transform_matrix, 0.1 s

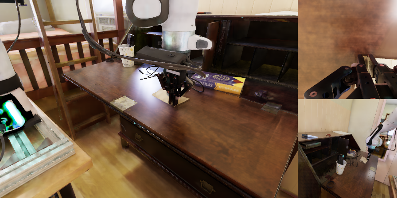R 374 -368 16, -1 0 -100, 7 100 0, 9. Camera -34 -629 284, 65 59 -48, 67 -75 -2
matrix: -0.998 0.065 -0.005 0.374 0.065 0.998 0.003 -0.368 0.006 0.003 -1.000 0.016; gripper: 0.009

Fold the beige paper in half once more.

gripper: 0.003
